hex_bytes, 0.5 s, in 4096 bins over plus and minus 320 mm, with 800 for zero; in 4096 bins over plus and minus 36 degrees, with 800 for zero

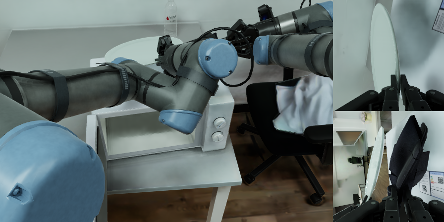R 160 571 802, -93 37 4, 37 93 -1, 11. L -16 551 706, -37 58 72, 28 81 -51, 8. Camera 961, 0 73 69, 100 0 0

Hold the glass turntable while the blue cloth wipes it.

800800800800800800FFF7FE96E820A3C7FA7F9FFD
